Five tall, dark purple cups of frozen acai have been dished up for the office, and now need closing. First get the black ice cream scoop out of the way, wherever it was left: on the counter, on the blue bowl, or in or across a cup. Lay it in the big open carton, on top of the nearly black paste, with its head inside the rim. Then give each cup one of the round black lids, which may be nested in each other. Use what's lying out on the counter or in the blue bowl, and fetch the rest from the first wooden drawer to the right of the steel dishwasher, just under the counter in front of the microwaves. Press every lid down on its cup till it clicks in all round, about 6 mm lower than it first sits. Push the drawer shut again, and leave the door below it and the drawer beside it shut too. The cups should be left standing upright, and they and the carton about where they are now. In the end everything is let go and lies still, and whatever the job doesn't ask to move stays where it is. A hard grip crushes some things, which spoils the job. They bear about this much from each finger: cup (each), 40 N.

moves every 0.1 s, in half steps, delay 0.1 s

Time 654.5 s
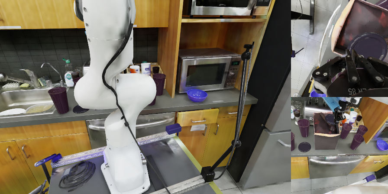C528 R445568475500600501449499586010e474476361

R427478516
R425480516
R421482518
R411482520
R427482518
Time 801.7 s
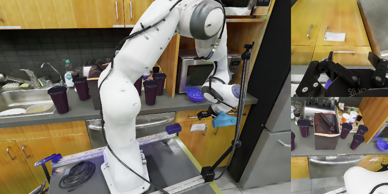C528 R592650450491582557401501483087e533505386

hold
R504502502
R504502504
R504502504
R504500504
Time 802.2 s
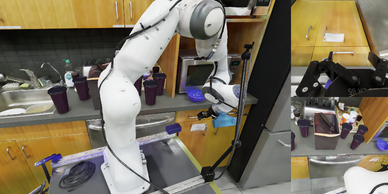C528 R592650449490582556401499483087e533505386

R504500504
R504502504
R504502502
hold
hold
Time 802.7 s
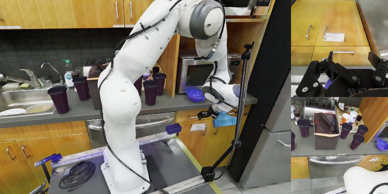C528 R592650450490582556401499483087e533505387

hold
hold
hold
hold
hold
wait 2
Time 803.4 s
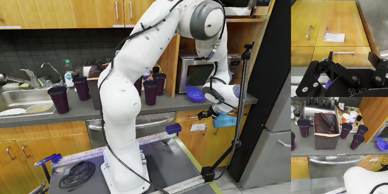C528 R592650450490582556401499484087e534506387

hold
hold
hold
hold
hold
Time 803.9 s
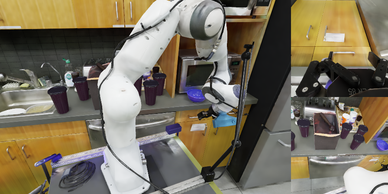C528 R592650450490582556401499484087e534506387

hold
hold
hold
hold
hold
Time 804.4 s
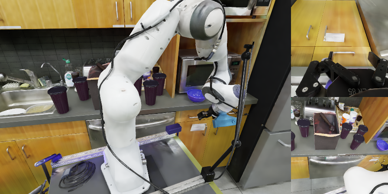C528 R592650450490582556401499484087e534506387

done
